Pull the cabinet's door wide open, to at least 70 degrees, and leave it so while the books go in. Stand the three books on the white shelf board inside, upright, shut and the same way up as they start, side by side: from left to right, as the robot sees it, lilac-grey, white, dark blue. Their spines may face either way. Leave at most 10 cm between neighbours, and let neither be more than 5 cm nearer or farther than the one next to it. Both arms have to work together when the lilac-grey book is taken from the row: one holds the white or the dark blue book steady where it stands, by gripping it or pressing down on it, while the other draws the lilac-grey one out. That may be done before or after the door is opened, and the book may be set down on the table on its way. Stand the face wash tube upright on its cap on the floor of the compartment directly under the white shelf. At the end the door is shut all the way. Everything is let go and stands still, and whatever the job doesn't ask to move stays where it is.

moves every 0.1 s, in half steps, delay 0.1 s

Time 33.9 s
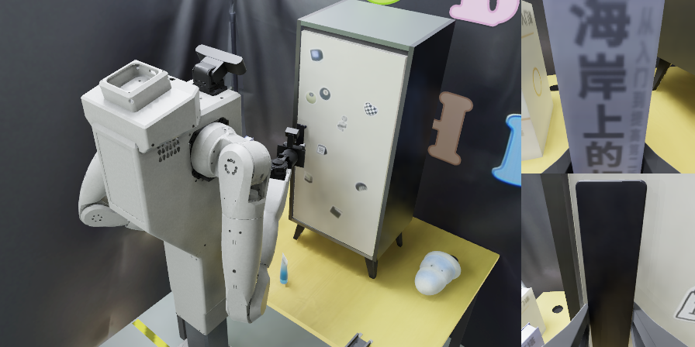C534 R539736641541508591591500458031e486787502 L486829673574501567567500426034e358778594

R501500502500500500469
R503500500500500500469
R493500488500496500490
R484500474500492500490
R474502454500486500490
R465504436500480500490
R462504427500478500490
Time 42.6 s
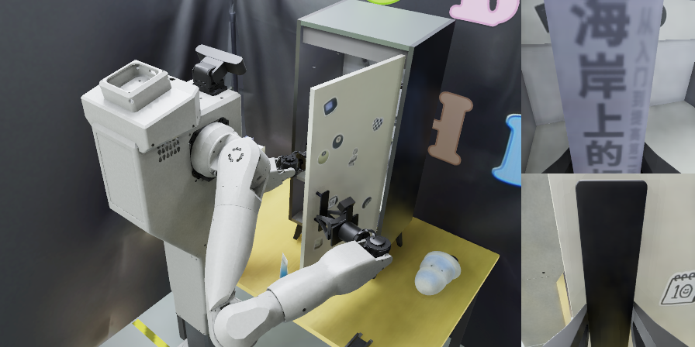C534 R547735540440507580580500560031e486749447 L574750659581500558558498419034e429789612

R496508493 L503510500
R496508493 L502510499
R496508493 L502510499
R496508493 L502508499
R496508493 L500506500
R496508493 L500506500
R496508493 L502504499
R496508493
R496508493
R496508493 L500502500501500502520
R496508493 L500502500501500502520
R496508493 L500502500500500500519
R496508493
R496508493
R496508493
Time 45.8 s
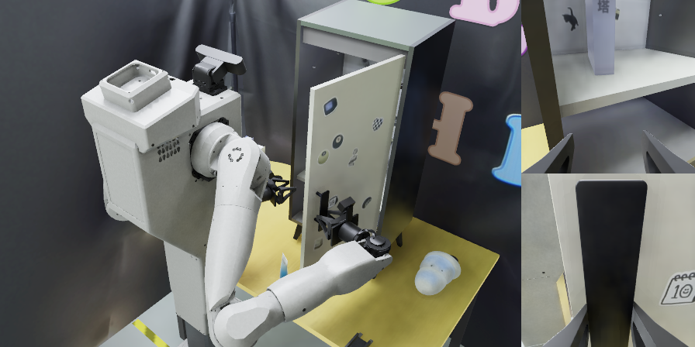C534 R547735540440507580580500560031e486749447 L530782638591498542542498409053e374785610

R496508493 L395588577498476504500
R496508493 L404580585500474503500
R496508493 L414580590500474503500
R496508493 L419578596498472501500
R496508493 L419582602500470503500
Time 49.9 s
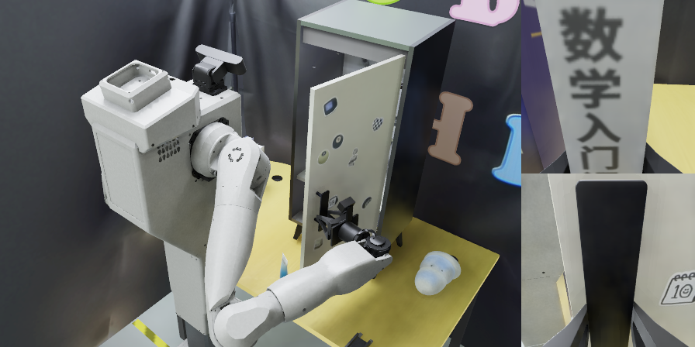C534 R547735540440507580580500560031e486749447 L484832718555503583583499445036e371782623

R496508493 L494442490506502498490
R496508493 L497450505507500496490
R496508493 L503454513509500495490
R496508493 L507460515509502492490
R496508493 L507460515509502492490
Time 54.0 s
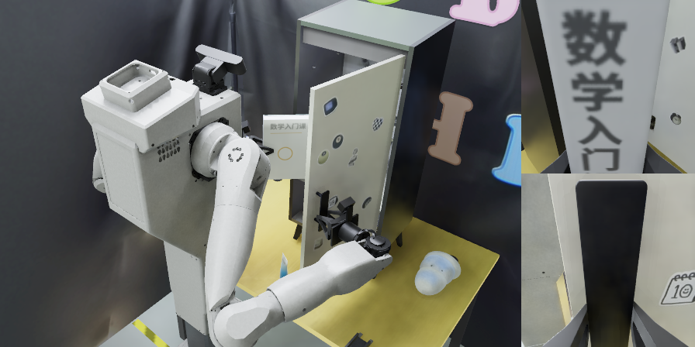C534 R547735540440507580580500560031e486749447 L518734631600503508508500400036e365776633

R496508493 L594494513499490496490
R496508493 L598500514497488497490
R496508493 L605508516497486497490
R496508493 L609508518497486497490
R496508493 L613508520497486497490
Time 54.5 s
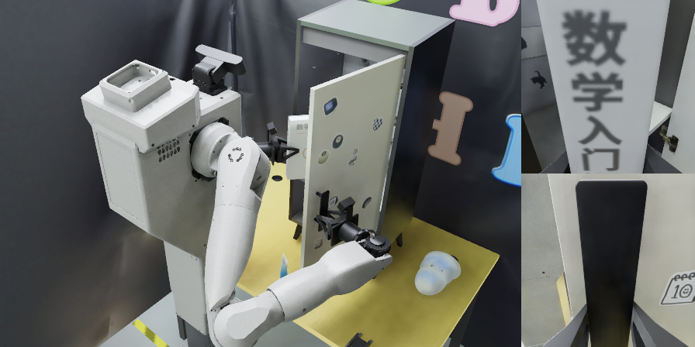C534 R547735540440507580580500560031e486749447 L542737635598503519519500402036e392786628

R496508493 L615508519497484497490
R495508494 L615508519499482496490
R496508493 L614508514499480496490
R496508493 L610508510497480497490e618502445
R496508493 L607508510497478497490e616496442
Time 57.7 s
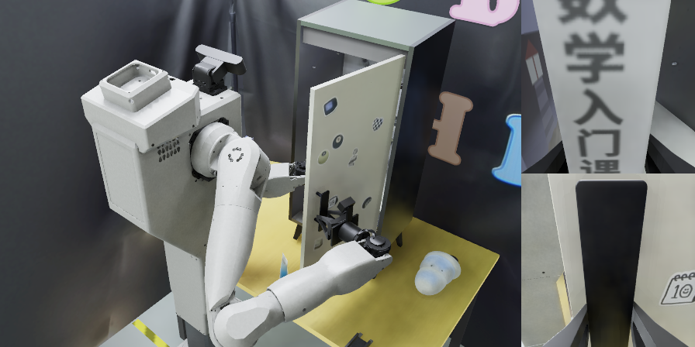C534 R547735540440507580580500560031e486749447 L587751644585502553553499415053e438786614

R495508494 L499490498
R496508493 L500494500
R496508493 L478496487
R496508493 L456498472
R496508493 L438518466500508500509
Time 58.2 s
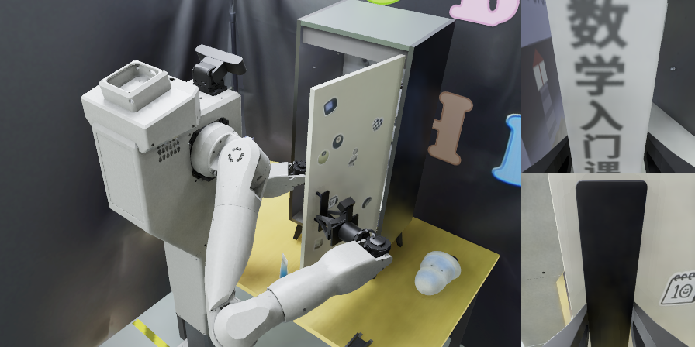C534 R547735540440507580580500560031e486749447 L585748643584500554554498416053e436787614

R496508493 L435546466500516503509
R496508493 L432574487500520503505
R496508493 L430590501501522502500
R496508493 L407594495503514503500
R496508493 L381594485501506504500
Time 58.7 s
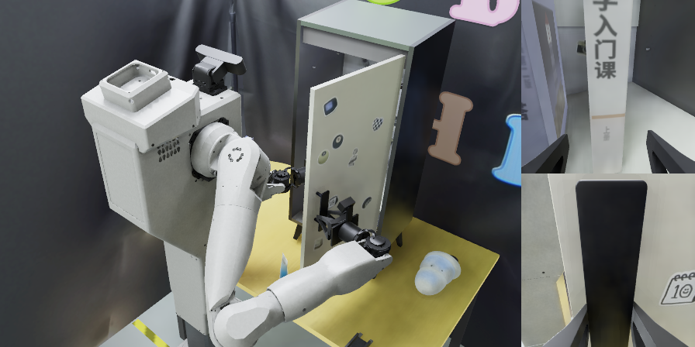C534 R547735540440507580580500560031e486749447 L569760637591499541540498409061e415789617

R496508493 L366588477
R496508493 L363588471498498504500
R496508493 L365588498501492504500
R495508494 L366586521500488503500
R496508493 L372586547500484503500e381466480
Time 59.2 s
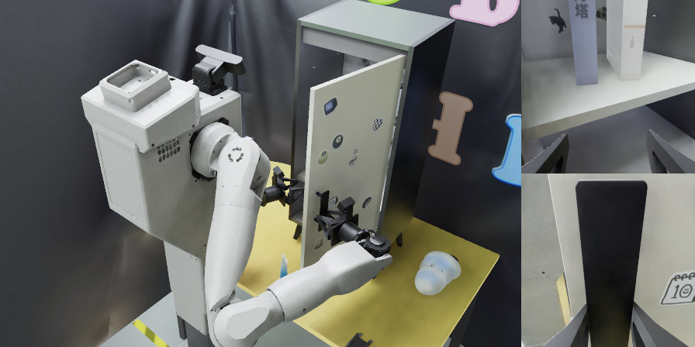C534 R547735540440507580580500560031e486749447 L539779633591499542542498409061e382787616

R496508493 L379582570501480504500e397464479
R495508494 L389580582500478503500
R496508493 L396578584500478503500
R496508493 L403578596498476504500
R496508493 L407572610500476503500
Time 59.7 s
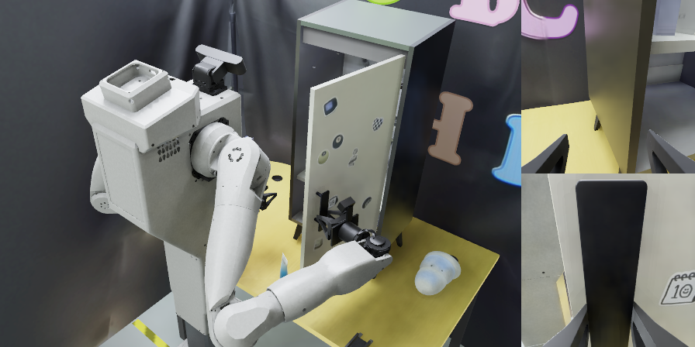C534 R547735540440507580580500560031e486749447 L509798655580499560560498420061e360779614

R495508494 L412570607500476503500
R496508493 L414570609500476503500e478490490
R496508493 L414568609500476503500e486494486
R496508493 L413572602497476503500
R495508494 L416572596497478503500
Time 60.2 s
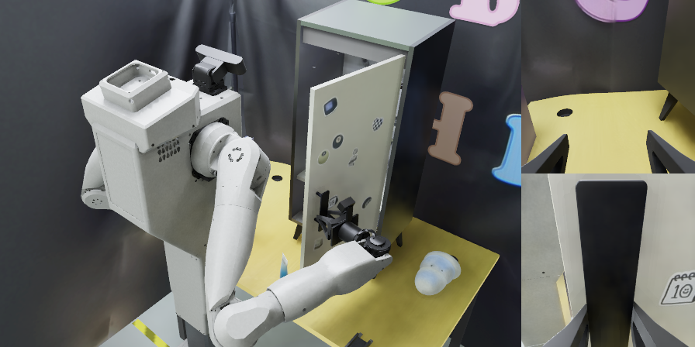C534 R547735540440507580580500560031e486749447 L490811681567499574574500433061e354775615

R496508493 L414568600498478501500
R496508493 L411568606500480500500
R496508493 L410568604501484502500
R495508494 L422560584500492503500e501498510
R496508493 L431550571e499498508
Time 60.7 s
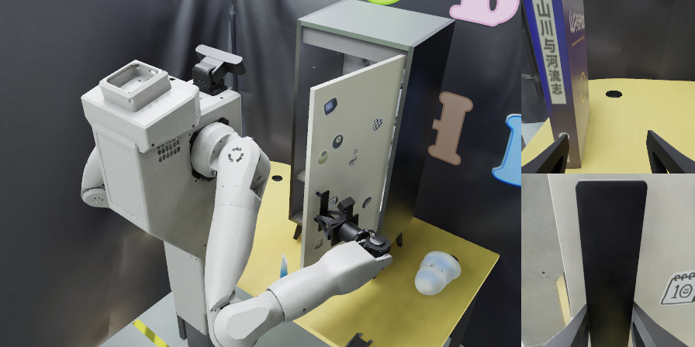C534 R547735540440507580580500560031e486749447 L469828704555500583583499445061e354775617

R496508493 L452536545
R496508493 L471528524
R495508494 L486516509
R496508493 L494504505
R496508493
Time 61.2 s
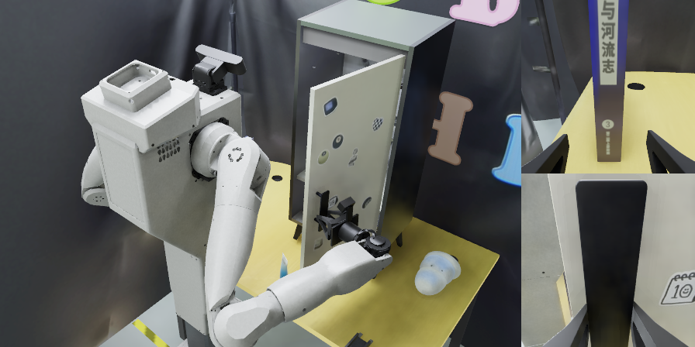C534 R547735540440507580580500560031e486749447 L460835713554501584584499446061e354775619

R495508494
R495508494
R496508493
R496508493
R496508493
R496508493
R495508494
R496508493 L512500514
R496508493 L524500529
R496508493 L542496556
R496508493 L553496573
R496508493 L554496574
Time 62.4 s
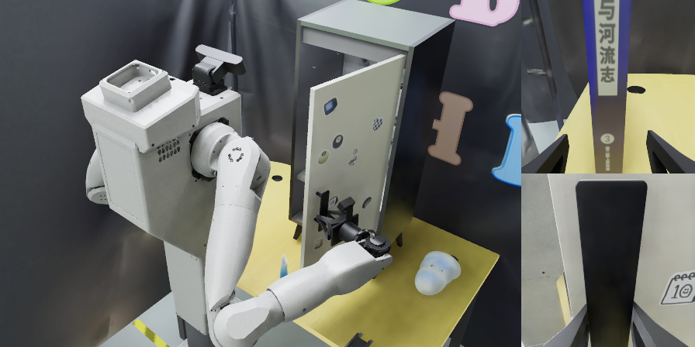C534 R547735540440507580580500560031e486749447 L464835720555501584584500445061e358776622

R496508493 L551494567
R496508493 L537498544e547518513
R496508493 L525504526e534514503
R495508494 L512508505500500500460
R495508494 L506506501500500500460
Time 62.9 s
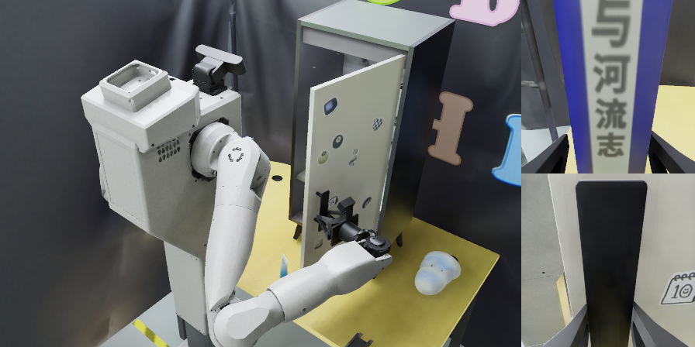C534 R547735540440507580580500560031e486749447 L473833733554499584584499446048e369780628

R496508493 L503504497500500500460
R496508493 L502504496500500500465
R496508493 L502504496498500501465
R495508494 L500506497498500501465
R495508494 L498478491
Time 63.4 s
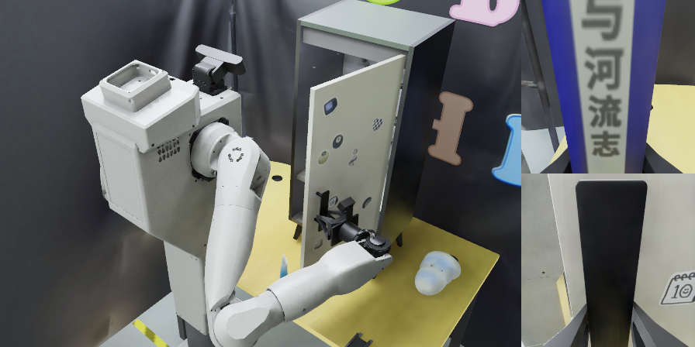C534 R547735540440507580580500560031e486749447 L473834733555499584584500445036e369780628

R496508493 L494452487
R496508493 L494444484
R495508494 L492440491506502498490
R496508493 L495450509506500495490
R496508493 L500454516508500494490
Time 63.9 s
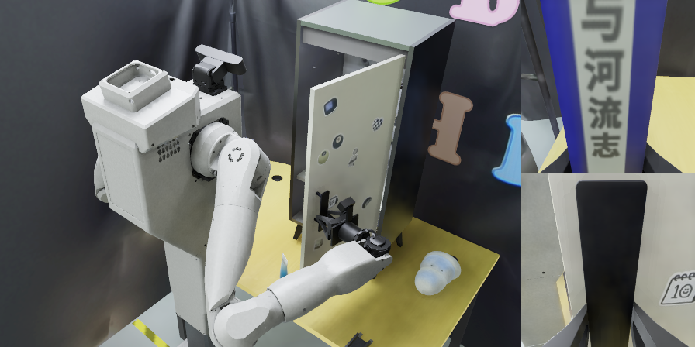C534 R547735540440507580580500560031e486749447 L472832727555506584584500445036e364778626

R495508494 L504458517509500492490
R495508494 L506458516510500494490
R496508493 L507458515510502494490
R496508493 L507458515509502492490
R496508493 L504466515506500495490
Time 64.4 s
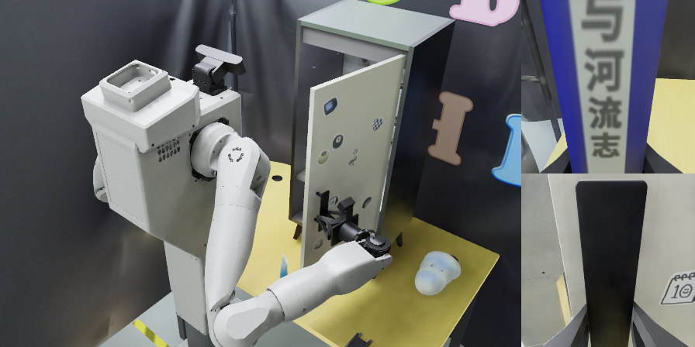C534 R547735540440507580580500560031e486749447 L472830728555504584584500445036e363778626

R495508494 L502478512
R496508493 L503490503
R496508493
R495508494
R496508493
R496508493 L498496473500508500490
R496508493 L499492449500516500490
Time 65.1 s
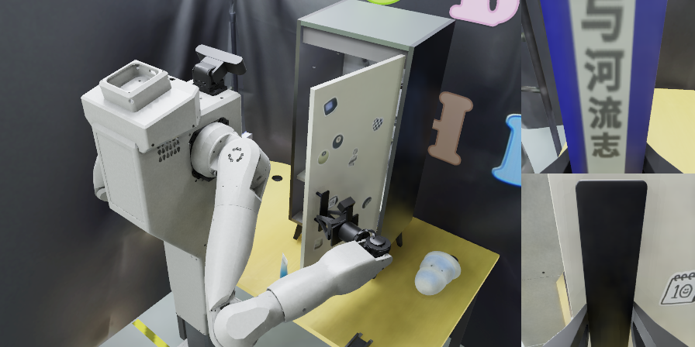C534 R547735540440507580580500560031e486749447 L472826729555501584584499445036e361776627

R496508493 L496486404500532500490
R496508493 L493482376498542501490
R495508494 L498466361498546501490
R495508494 L504454364498546501490e419438500
R496508493 L515434375500544500490
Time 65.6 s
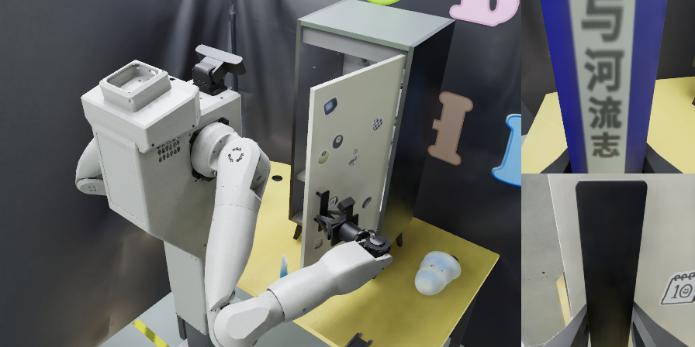C534 R547735540440507580580500560031e486749447 L474819703578501563563499422036e346767627

R496508493 L525422380500544500490
R496508493 L530418386500544500490
R496508493 L534416388497544500490
R495508494 L534416391497542500490
R495508494 L538414393497540500490e482466528
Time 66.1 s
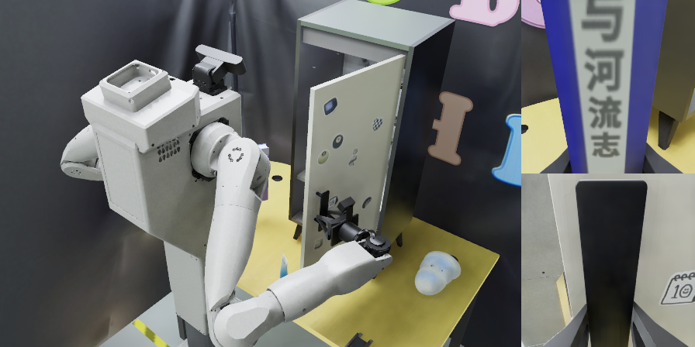C534 R547735540440507580580500560031e486749447 L482798672597501524524500403036e334753634

R496508493 L541412393497540500490e492478525
R496508493 L543410396497540500490
R496508493 L552406400497538497490
R495508494 L559402406497534497490
R495508494 L571402423497526497490
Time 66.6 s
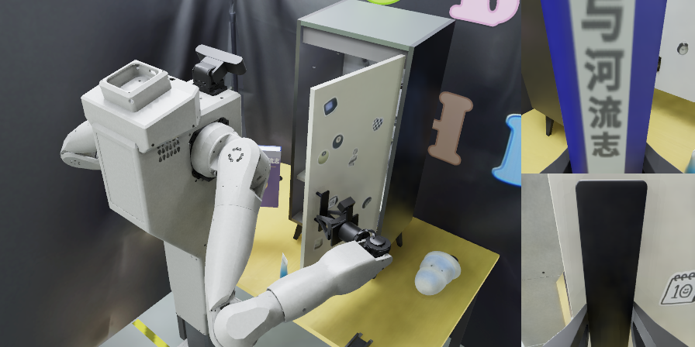C534 R547735540440507580580500560031e486749447 L492780647600503491491500400036e334750641

R496508493 L580404428496524495490
R496508493 L588406437493518495490
R495508494 L593408446493514495490e594586491
R495508494 L599412459495508494490e609590487
R496508493 L603414464494506492490
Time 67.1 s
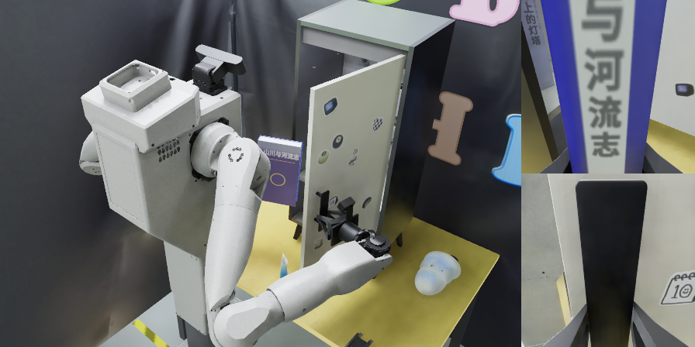C534 R547735540440507580580500560031e486749447 L510761633597505475475501403036e350762644

R496508493 L605420467493504495490
R496508493 L604420475495502494490
R495508494 L605426485495496494490
R495508494 L605432488495496494490
R496508493 L606438487495494497490
